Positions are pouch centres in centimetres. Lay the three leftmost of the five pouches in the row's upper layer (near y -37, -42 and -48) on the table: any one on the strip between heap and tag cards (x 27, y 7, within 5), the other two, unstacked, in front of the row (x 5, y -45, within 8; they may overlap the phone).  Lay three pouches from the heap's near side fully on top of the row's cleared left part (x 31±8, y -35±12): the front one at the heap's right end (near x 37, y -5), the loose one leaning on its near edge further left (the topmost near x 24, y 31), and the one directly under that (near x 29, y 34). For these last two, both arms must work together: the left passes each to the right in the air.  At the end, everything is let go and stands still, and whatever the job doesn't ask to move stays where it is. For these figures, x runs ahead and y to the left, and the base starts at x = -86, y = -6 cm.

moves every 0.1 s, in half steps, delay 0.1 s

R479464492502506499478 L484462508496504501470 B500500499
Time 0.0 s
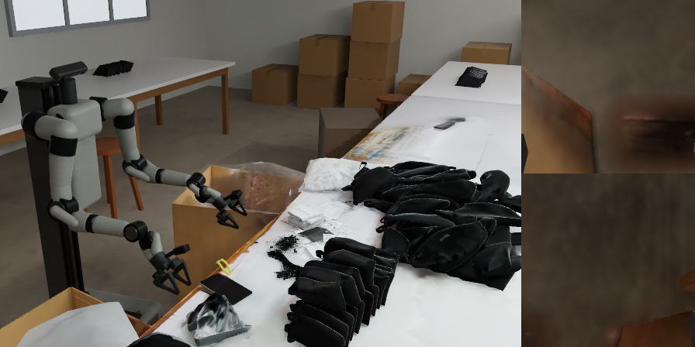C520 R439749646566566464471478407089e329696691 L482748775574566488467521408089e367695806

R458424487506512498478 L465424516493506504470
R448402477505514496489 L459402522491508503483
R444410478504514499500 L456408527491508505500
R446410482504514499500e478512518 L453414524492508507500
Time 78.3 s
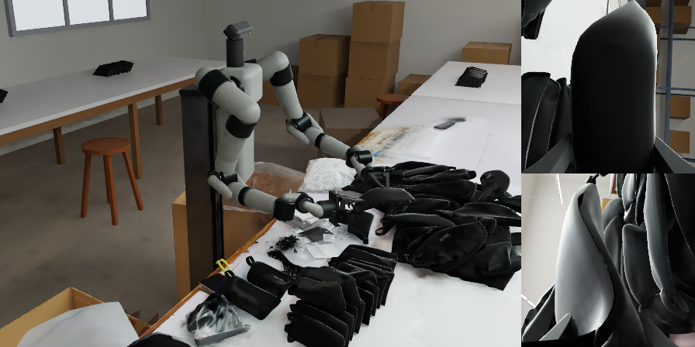C520 R581675650596501526502599487032e469665684 L602672662526517405504401483037e538641771

R500500500500500500468
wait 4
L498500501500500500540
L500498500500500500540
L500500500500500500540
L500500500500500500528
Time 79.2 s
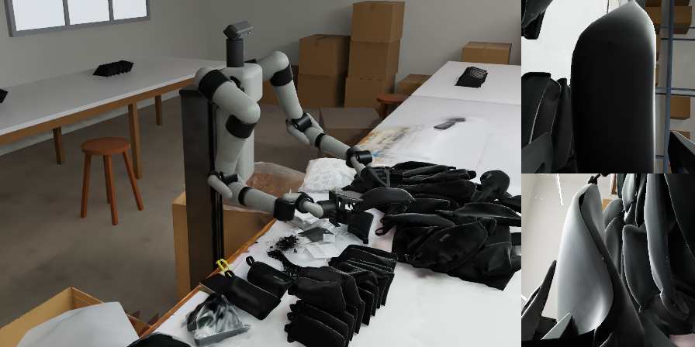C520 R581675650597501526502599487032e469665684 L602672662526517405504402483077e538641771

L500498500500500500513
L498498501500500500505
hold
hold
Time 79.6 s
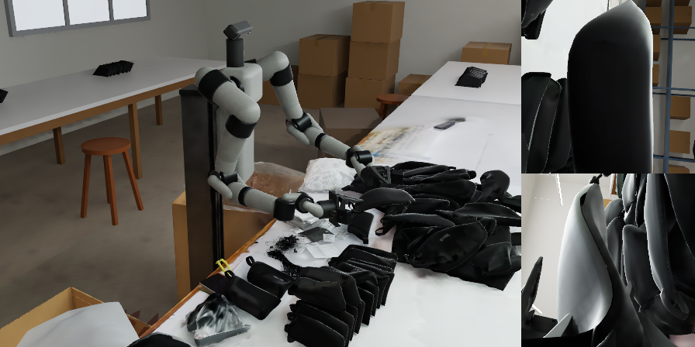C520 R581675650597501526502599487031e469665684 L602672662526517405505402483089e537641773

hold
L493494527
L486488555
L486494564
R487498473 L492504564504498501500
R473500445 L495498561503498497500
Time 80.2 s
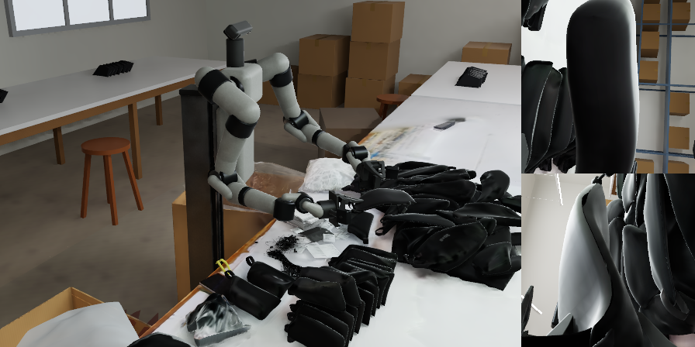C520 R581675650596501527502599487031e469665683 L599670672525517405503401483089e535640781

R469500430 L499496560503498495500
R473498435498508501490 L501500551509496485500
R472496433498516501490 L503500543512494474500
R479498452498512501490 L505498528509494479500
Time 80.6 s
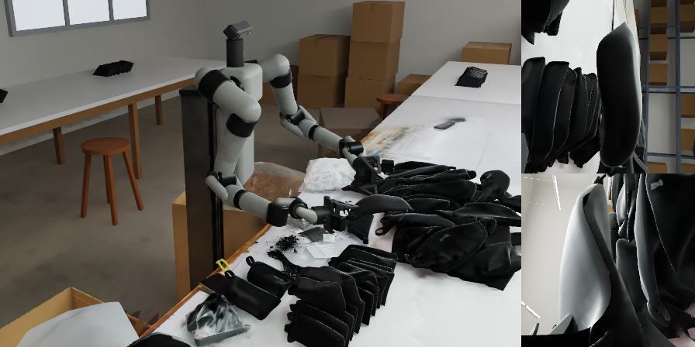C520 R575675636598502522501599486031e469665680 L598669681529520406494403478089e532638790

R480502454499520502490 L506502531511494479500
R475506444499530504490 L510500537515494471500
R468504434499538504490 L512500545516492467500
R480502462499522502490e493500520 L510502529509494479500e492488523
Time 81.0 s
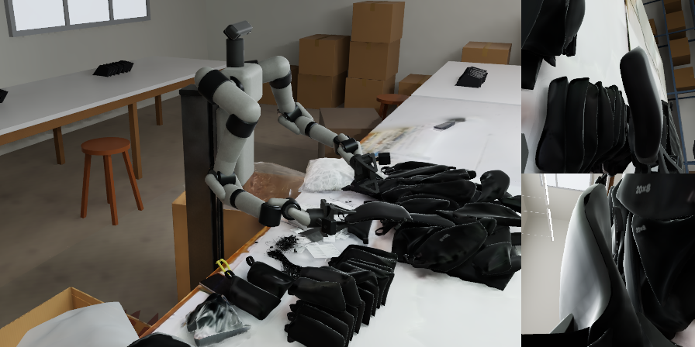C520 R571676626600504504496599485030e468665682 L600669688537522410477408468089e530636795

R492498486499508502490e485498498 L503502512502498493500e498492509
R487500472499516502490 L505500519506498484500
R488498476499514502490e486498504 L506498517506498484500e495494512
R480504464499520502490 L507500527509496481500
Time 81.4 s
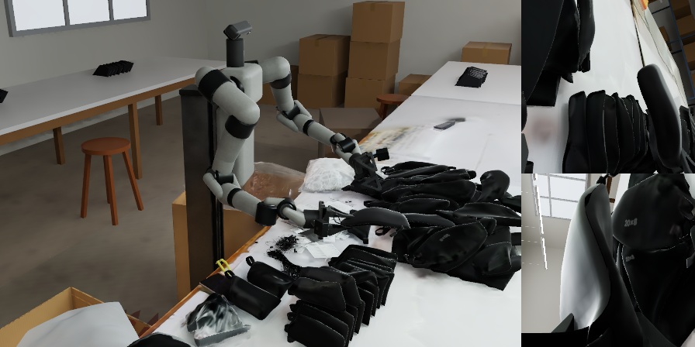C520 R568676621600506495494599485030e466665684 L601670692541522411470412464089e528635798

R487500472499514502490e486498504 L505502519507496486500e493494512
R493496487498508501490e481498492 L501500510502498493500e496496507
R485500475499516502490 L505498519506498484500
R488500476499514502490e488498501 L503498518507498486500e492496510
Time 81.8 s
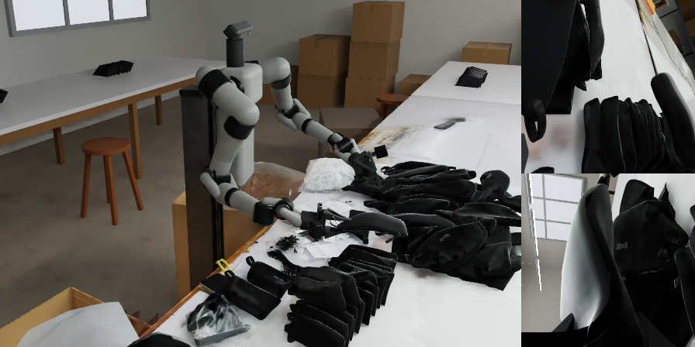C520 R566677617599507485491598485030e464665685 L602670695545522413462417460089e527634800

R482502463499520504490 L505504528509496481500
R487500474499514502490e490498501 L503502520507496486500e492496510
R480498464497520503490 L506502530509496481500
R485500475499514502490e490498503 L505498519507498486500e494492510
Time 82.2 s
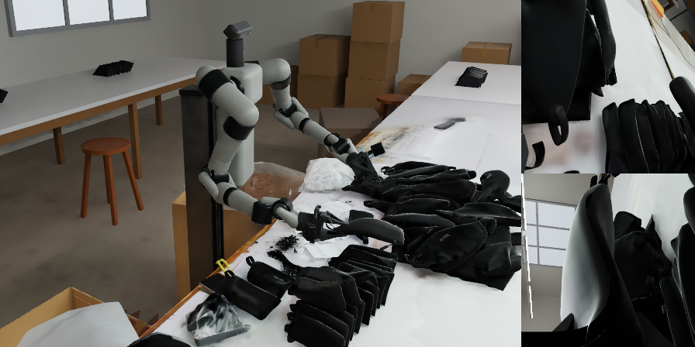C520 R563678610596509473487598486030e462665686 L602671699549522416454424454089e525633803

R483502465497522503490 L504502530515494486500
R488502476499516502490e495498503 L504498522512494491500e497488511
R484504469499520502490 L507504535520492489500
R488500478499514502490e496498501 L507504525514494492500e497488511
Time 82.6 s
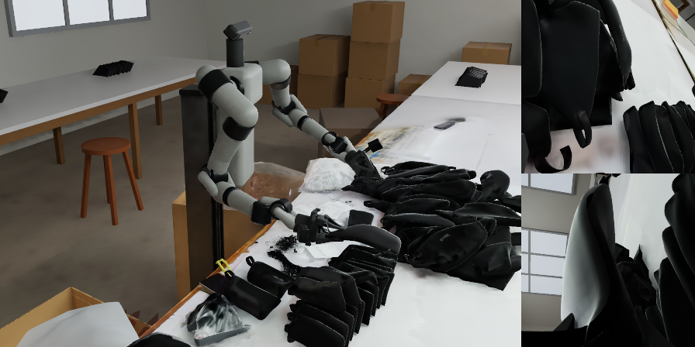C520 R561679605592510462484598486030e462665687 L603671704554525419450432446089e524630805

R486514471499518502490 L505504536519492487500
R493512483499510502490e495498495 L503502526514494490500e497488511
R489524472499514502490 L505504536518492489500
R491544473499510502490 L505508544523490486500
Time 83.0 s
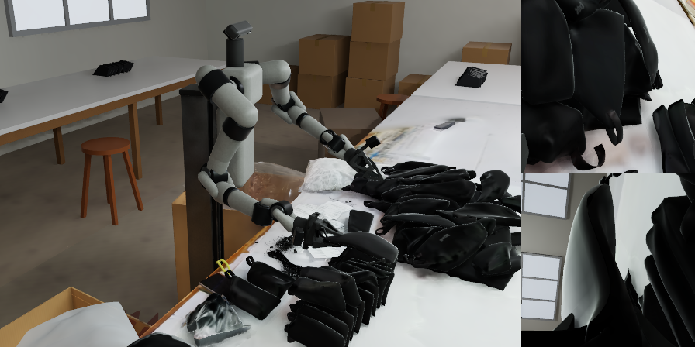C520 R558682600587511453481597487030e462665687 L604672710559530425448443437089e524627808

R491568473 L503506551526490483500
R497550482 L501506537520492489500
R501514487 L502506541521492486500
R500500492 L503506551528490482500
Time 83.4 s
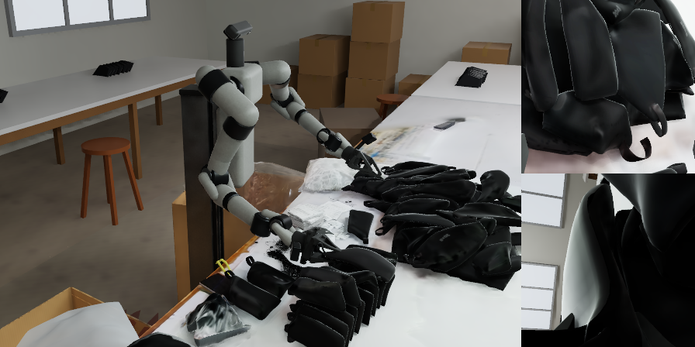C520 R557691597586512451480597488030e462665685 L605672718567534434447460426089e523624811

R497500495 L503510559532488481500
R497500495 L503510557530486482500
R497500497 L500512556530486480500
L500514554530488480500
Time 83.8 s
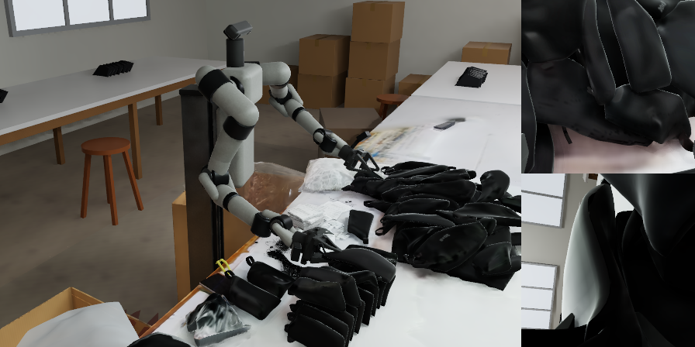C520 R558691597586512451480597488029e463665685 L607673729577536448449486415089e517626812

L481534553530486494500
L469552547527486509500e416576470
L484528541524488514500
L494516541524488521500
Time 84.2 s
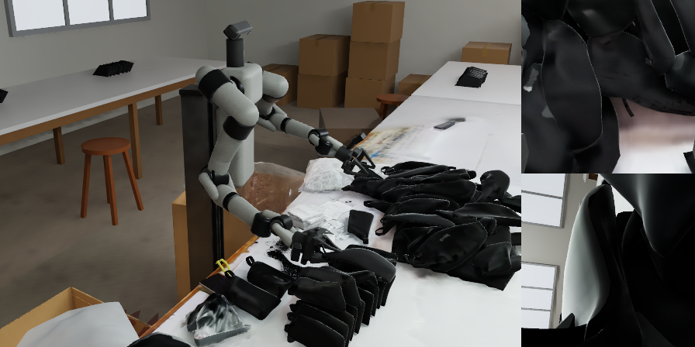C520 R558692597586512451480597488029e463665685 L604679740580546463456504410089e502642808

L494518539525486524500e473550451
L494516541524486521500e479552443
L491518536520488520500
L494514531517490518500
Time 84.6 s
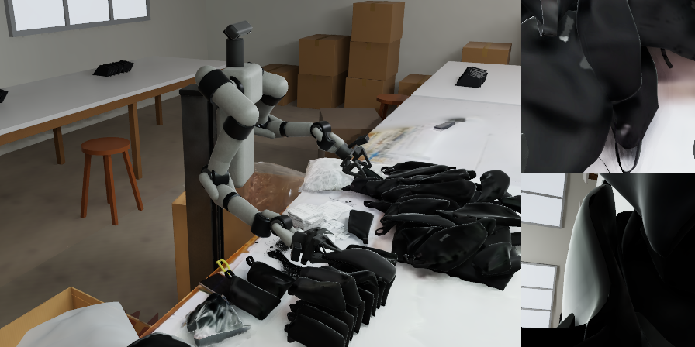C520 R558691597586512451480597488029e463665685 L602684747573565479462513408089e499650800

L498510525516490514500e505524464
L504500515509494504500e497522466
L501502512507496504500
L499502513508496506500
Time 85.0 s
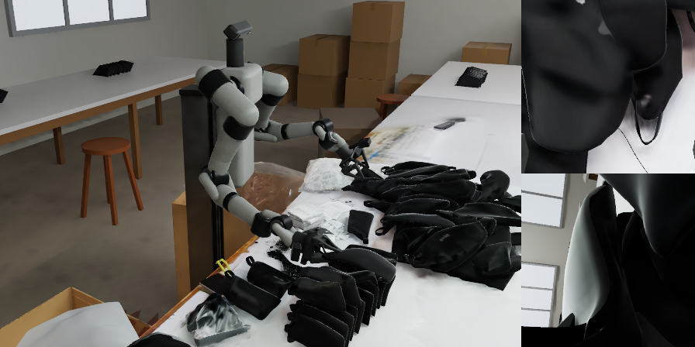C520 R557691597586512451480597488029e463665685 L601686751569571488464519409089e499653795

L498506517508494508500
L501504518508494506500e501516471
L498510517508494508500e497518466
L497508511506494509500
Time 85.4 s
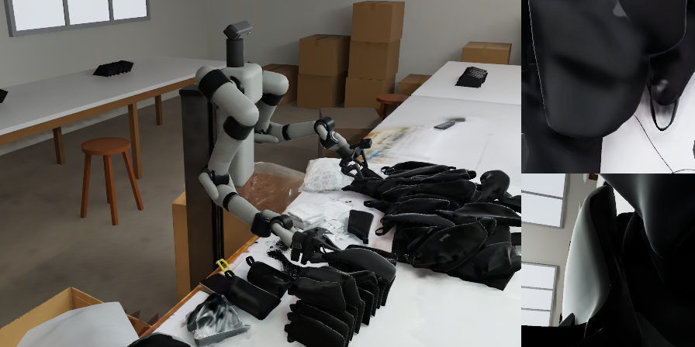C520 R558691597586512451480597488029e463665685 L601688754566575495467523409089e500655792

L500502508505496505500
L503498503
L502502506e496504491
L500502506e496504491
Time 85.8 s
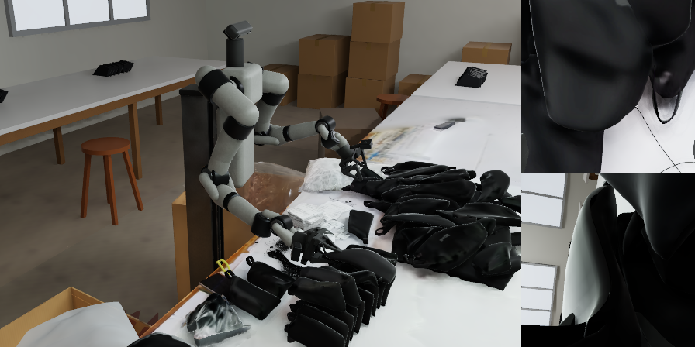C520 R558691597586512451480597488029e463665685 L601687755565576498467525409089e500656790

hold
hold
hold
R500498500499500498521 L507520511509498504500
R500500500499500498521 L513538517516498506500
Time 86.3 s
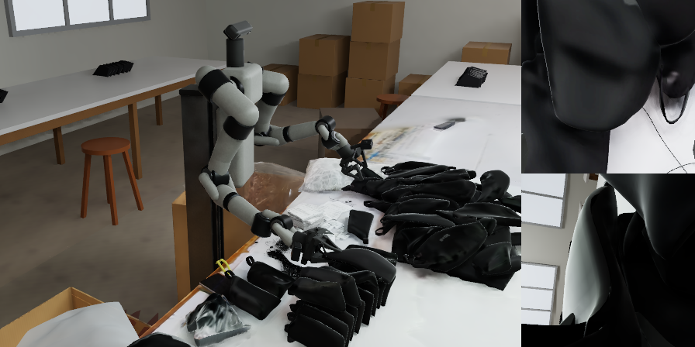C520 R558691597586511451480597488030e462665685 L601689755563577499467526409089e501656789

R474496513500500500519 L516548523520496507500
R451486527 L521538525522494505500e519506477
R437484537 L523538519515496502500e513510470
R438486541 L521538503507498502500
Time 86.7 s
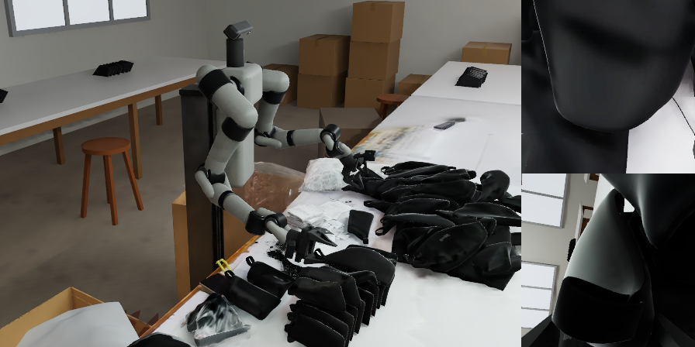C520 R550691600586512451479597487049e457664689 L604699760559580512469537412089e504657786

R458462536 L518530499
R474452527e491490544 L518516497
R492466517e493494520 L514502498e499506482
R495470512 L512502497e496508478
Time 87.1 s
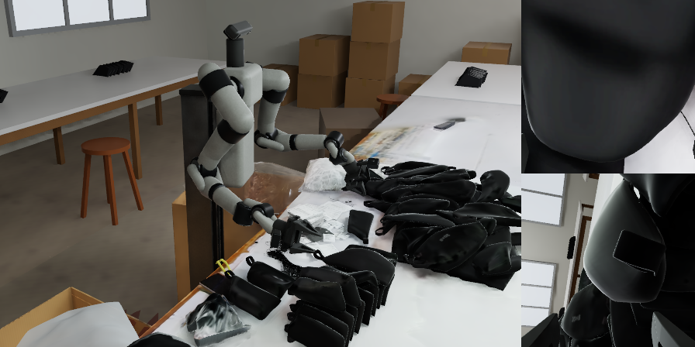C520 R544684605586511450480597487049e452662696 L607704760559580514468538413089e506658783

R498480509e484494502 L505502495e496506486
R498474515 L504506499
R498474515 L504508501
R501478512 L514506498
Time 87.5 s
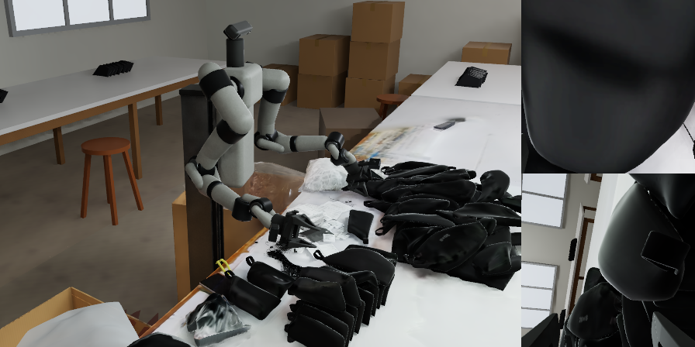C520 R542680607586512450479597487049e450661697 L607705760559580513469538413089e506658781

R504490507 L519502493
R503496505 L523498492e508504477
R503496505 L515496494e500506477
R503494505 L511498493
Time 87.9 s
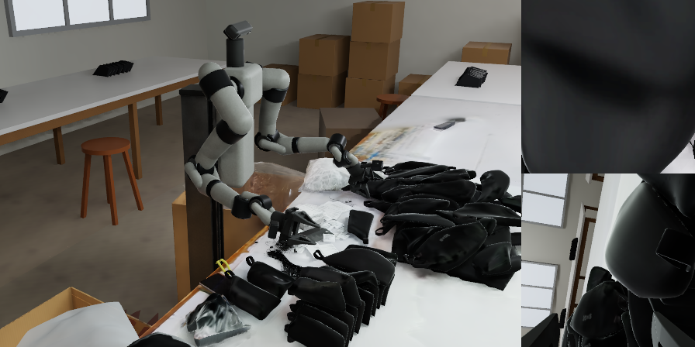C520 R542680607586512450479597486049e449661698 L610706759559580513468538413089e508659779

R503494505 L514500496
R503494505 L517500495
R503496503 L517498495
L511496495
